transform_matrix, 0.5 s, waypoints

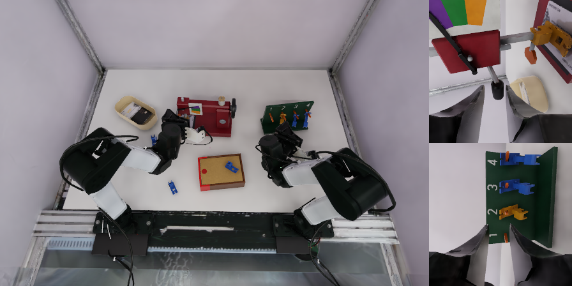R 329 -268 120, 78 -60 -16, -24 -5 -97, 24. L 382 166 124, 97 -7 -25, -24 5 -97, 26. Camera -147 -22 874, 48 2 -88, 2 -100 -1
right matrix: -0.572 -0.241 0.784 0.329 -0.799 -0.055 -0.599 -0.268 0.187 -0.969 -0.161 0.120; gripper: 0.024
left matrix: -0.080 -0.243 0.967 0.382 -0.996 0.046 -0.071 0.166 -0.027 -0.969 -0.245 0.124; gripper: 0.026

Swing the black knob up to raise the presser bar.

right matrix: -0.572 -0.242 0.784 0.328 -0.798 -0.056 -0.600 -0.268 0.189 -0.969 -0.161 0.121; gripper: 0.023
left matrix: -0.057 -0.174 0.983 0.385 -0.998 0.013 -0.056 0.167 -0.003 -0.985 -0.175 0.148; gripper: 0.016
